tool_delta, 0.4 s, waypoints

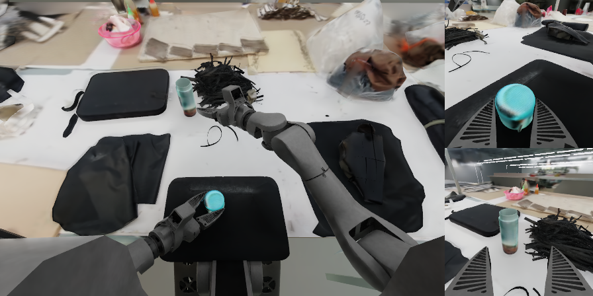R -42 524 527, -52 44 73, 81 0 58, 116. L -35 663 168, 58 57 59, 72 -1 -70, 77. Base. Head 0 59. Camera 694, 0 86 52, 100 0 0

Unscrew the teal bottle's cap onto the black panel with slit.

R500500500500500500502 L503499501500501501462 E500499
